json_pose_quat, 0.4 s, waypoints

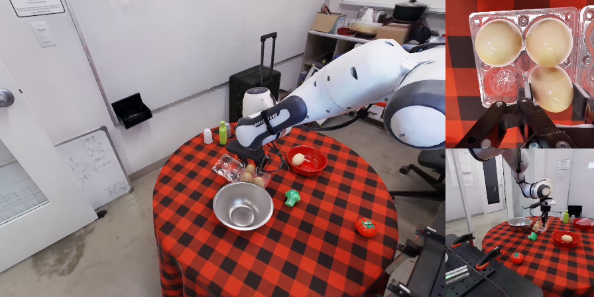R 735 -42 41, 0 0 -100, 97 24 0, 46. Camera 305 489 699, 58 -52 -63, -68 -73 -4
{"arm": {"position": [0.735, -0.042, 0.041], "rotation": [0.001, -0.617, -0.787, -0.002], "gripper": 0.046}}

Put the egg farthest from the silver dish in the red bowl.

{"arm": {"position": [0.729, -0.043, 0.064], "rotation": [0.001, -0.620, -0.784, -0.002], "gripper": 0.006}}
